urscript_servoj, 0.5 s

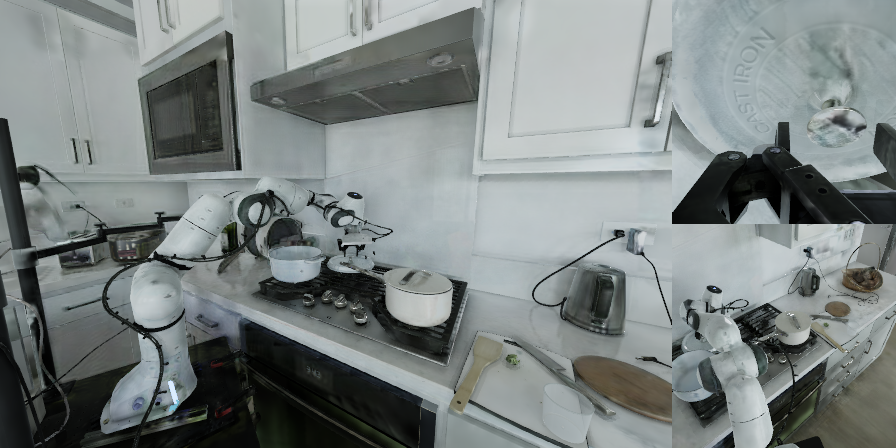R joints 3 38 5 -72 21 125 -65, 792 167 98, 22 37 -90, -87 48 -1, 57. Camera 61 -819 459, 54 83 -16, 84 -55 -1
servoj([0.0578, 0.6686, 0.0865, -1.2572, 0.3728, 2.1784, -1.1430])
rq_move(88)

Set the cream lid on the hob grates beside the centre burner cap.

servoj([0.0117, 0.4649, 0.0175, -1.3381, 0.3360, 2.0763, -0.9690])
rq_move(89)
